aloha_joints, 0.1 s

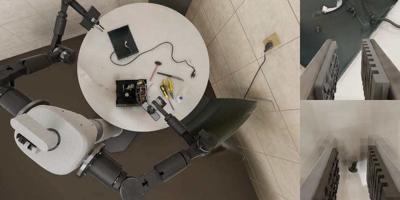R joints -19 64 -12 -100 69 74 90, 354 -258 19, 0 0 -100, -19 -98 0, 18. L joints -131 -89 78 -71 -41 111 80, 629 368 139, 5 -71 -71, -100 -7 -1, 15. Camera 298 -293 1338, 10 7 -99, 58 -81 0
[-2.285, -1.551, 1.356, -1.247, -0.715, 1.935, 1.398, 0.19, -0.323, 1.114, -0.208, -1.749, 1.211, 1.287, 1.566, 0.22]

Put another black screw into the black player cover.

[-2.285, -1.551, 1.356, -1.247, -0.715, 1.935, 1.398, 0.19, -0.330, 1.110, -0.211, -1.746, 1.206, 1.276, 1.555, 0.22]
